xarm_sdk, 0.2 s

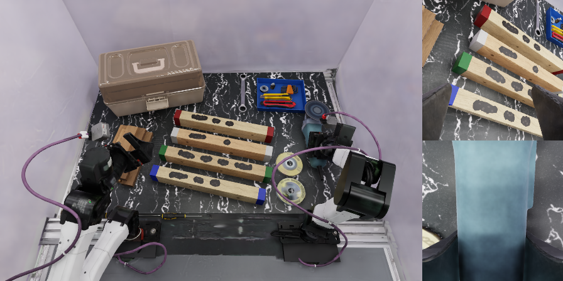R 314 -383 25, 64 3 -77, -3 -100 -6, 55. L 198 250 253, 92 -14 -36, 7 -85 52, 91. Camera -179 11 947, 51 2 -86, 1 -100 -2
right.set_servo_cartesian([313.5, -383.1, 24.8, -175.4, -39.8, -4.4])
right.set_gripper_position(511)
left.set_servo_cartesian([197.8, 249.9, 253.0, 125.1, -50.9, 52.8])
left.set_gripper_position(849)

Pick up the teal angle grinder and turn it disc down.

right.set_servo_cartesian([343.6, -376.7, 71.9, -166.6, -41.1, -14.0])
right.set_gripper_position(134)
left.set_servo_cartesian([197.9, 250.0, 253.2, 125.0, -50.9, 52.8])
left.set_gripper_position(850)
